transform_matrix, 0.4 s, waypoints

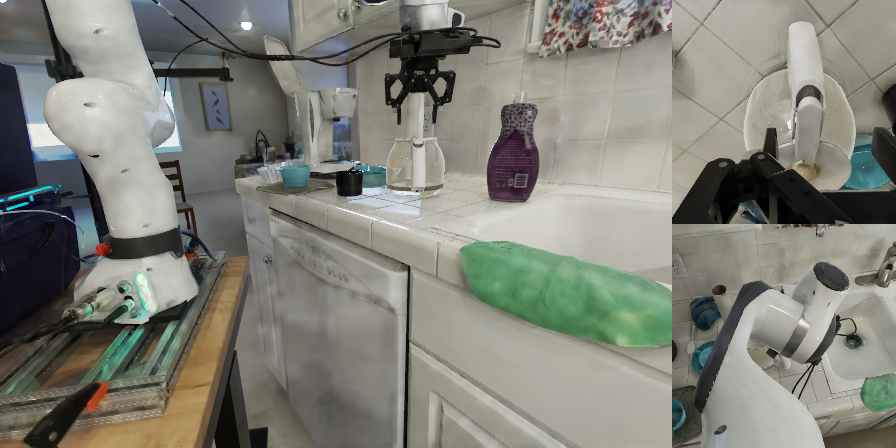R 555 105 381, 9 32 -94, -96 30 1, 67. Camera 271 -621 375, 12 95 -28, 99 -14 -4
matrix: -0.282 -0.955 0.090 0.555 -0.899 0.296 0.322 0.105 -0.334 0.010 -0.943 0.381; gripper: 0.067

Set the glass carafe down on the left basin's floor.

matrix: -0.274 -0.957 0.095 0.563 -0.899 0.290 0.327 0.119 -0.341 0.004 -0.940 0.319; gripper: 0.054
